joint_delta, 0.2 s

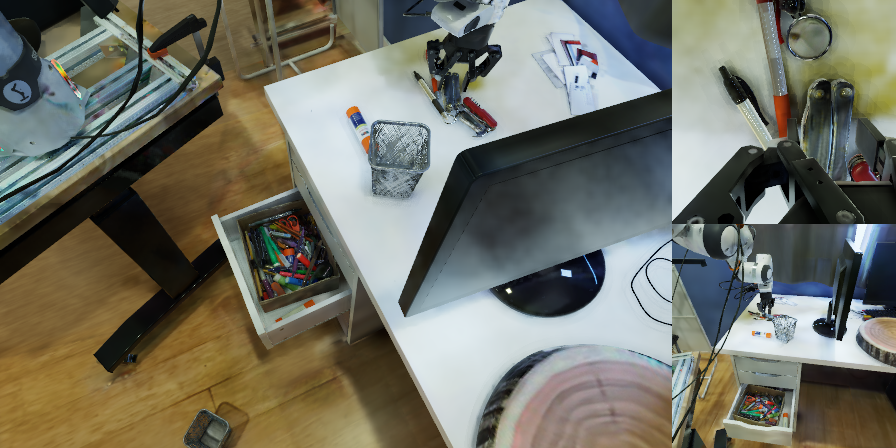R joints 46 67 13 -65 -16 130 115, 440 609 21, -1 -1 -100, 80 60 -1, 47. Camera 692 -46 666, -30 35 -89, 75 66 0

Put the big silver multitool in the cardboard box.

R499502500498500510490460
